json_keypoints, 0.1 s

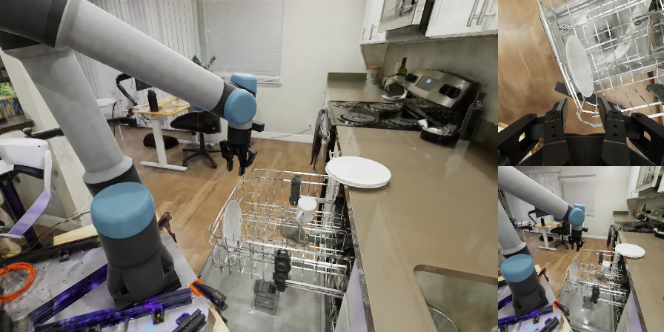R 363 126 35, -6 11 -99, 36 -92 -12, 38. Camera -33 -489 405, 53 72 -44, 81 -59 0
{"arm": {"points": [369.9, 113.2, 154.1, 352.4, 153.1, 38.6, 373.6, 99.4, 31.5]}}

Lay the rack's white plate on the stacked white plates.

{"arm": {"points": [374.0, 151.9, 50.2, 344.8, 191.0, -63.2, 379.4, 145.0, -73.0]}}
